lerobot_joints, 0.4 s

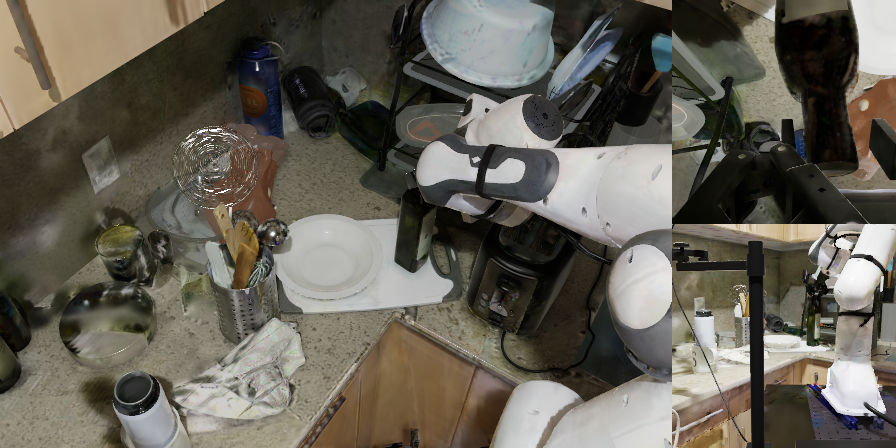R joints 67 -21 -64 -143 7 166 -41, 580 66 412, 51 34 -79, -56 83 0, 53. Camera -274 239 1206, 68 -1 -73, -2 -100 0
{"j1.pos": 67.5, "j2.pos": -21.2, "j3.pos": -64.2, "j4.pos": -142.6, "j5.pos": 6.8, "j6.pos": 165.5, "j7.pos": -41.5, "grip.pos": 60}

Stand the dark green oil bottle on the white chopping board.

{"j1.pos": 49.8, "j2.pos": -28.4, "j3.pos": -48.3, "j4.pos": -142.7, "j5.pos": -0.6, "j6.pos": 155.7, "j7.pos": -35.1, "grip.pos": 60}
